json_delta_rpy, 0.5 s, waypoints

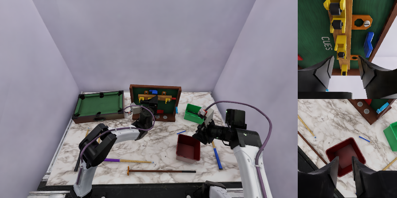R 235 -249 238, 55 60 -58, 73 -68 -1, 32. L 484 -60 206, 100 -9 -1, 1 -1 100, 54. Camera -96 -5 840, 68 -2 -73, -2 -100 1

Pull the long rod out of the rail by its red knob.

{"right": {"position": {"x": 0.0, "y": 0.1, "z": -0.1}, "grip": 0.37}, "left": {"position": {"x": 23.8, "y": -1.7, "z": -5.3}, "rotation": {"roll": -0.2, "pitch": -0.7, "yaw": 0.0}, "grip": 0.61}}
